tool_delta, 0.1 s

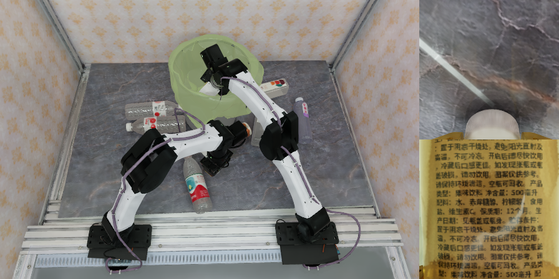R 39 817 689, -8 83 56, -79 -39 46, 56. L 42 929 383, 0 100 -1, 67 1 74, 28. Camera 947, 2 88 48, 100 -2 0

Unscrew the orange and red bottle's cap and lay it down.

R500500501500500501460 L501499501501501500472
